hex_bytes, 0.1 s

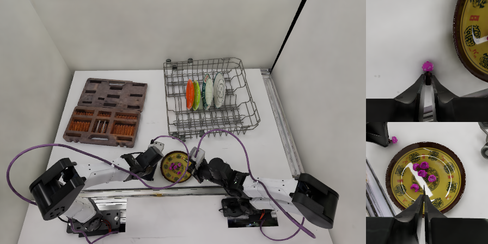R 38 919 336, -79 40 47, 51 0 86, 2. L -129 967 330, 14 90 41, 94 0 -33, 10. Camera 984, 2 85 53, 100 -2 0

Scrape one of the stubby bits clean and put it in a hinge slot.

800800800800800800FFF8878537187618227F6FFF
